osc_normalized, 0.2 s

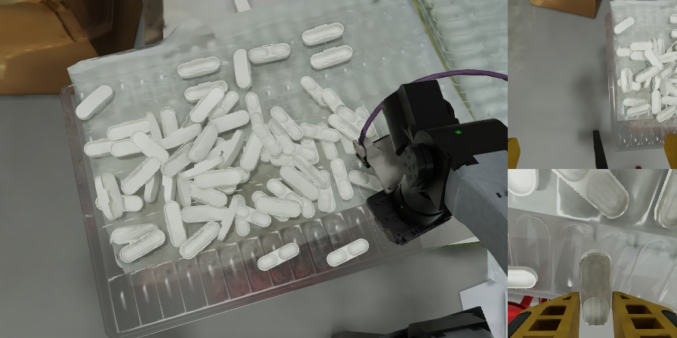R 177 -242 125, -5 -8 -100, 19 -98 7, 18. L 271 246 385, 46 -2 -89, -3 -100 1, 93. Camera 104 -12 783, 29 -8 -96, -27 -96 0

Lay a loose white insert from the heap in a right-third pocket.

[-0.001, -0.012, -0.038, -0.009, -0.010, -0.084, 0.70, 0.000, 0.000, 0.000, 0.000, 0.000, 0.000, -1.00]
